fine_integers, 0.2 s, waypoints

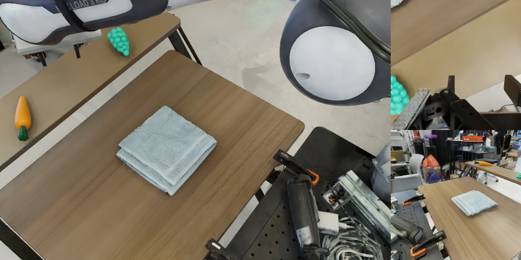R 803 98 223, 19 -4 -98, 45 89 5, 65. Camera 211 359 780, 38 -44 -81, -76 -65 0
80289,9779,22330,6822,28643,113,6470

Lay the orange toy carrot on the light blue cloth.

79299,16497,22118,7634,28281,-54,6516
